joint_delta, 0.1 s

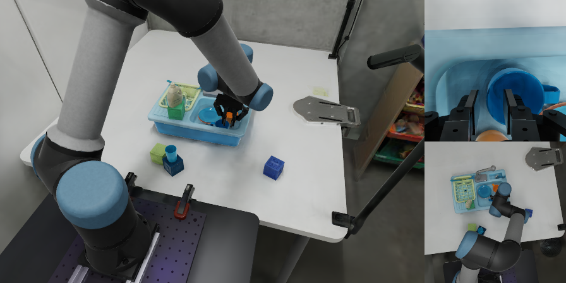R joints -210 -55 110 -141 -85 150, 560 -141 97, 0 10 -99, 0 99 10, 22. Camera -228 -294 792, 68 19 -71, 26 -96 0

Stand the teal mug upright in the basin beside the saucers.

R507434483579501507499
